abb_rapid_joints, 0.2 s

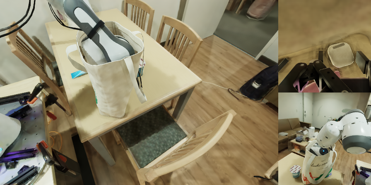R joints 42 59 -42 -109 -147 205 39, 463 -31 21, 11 -36 -93, -79 -60 14, 60. Camera 358 -417 605, 31 54 -78, 87 -49 1
MoveAbsJ [42.5,58.8,-41.9,-108.6,-146.9,204.6,39.5], vmax, fine, tool0;
g_MoveTo 59.9;

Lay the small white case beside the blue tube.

g_MoveTo 19.8;
